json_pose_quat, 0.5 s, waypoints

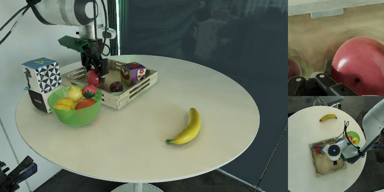R 626 135 38, 0 0 -100, 11 99 0, 80. Camera 147 -429 368, 72 49 -49, 57 -82 3
{"arm": {"position": [0.626, 0.135, 0.038], "rotation": [0.002, -0.055, -0.998, 0.000], "gripper": 0.080}}

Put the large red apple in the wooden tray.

{"arm": {"position": [0.626, 0.134, 0.051], "rotation": [0.002, -0.059, -0.998, 0.000], "gripper": 0.088}}
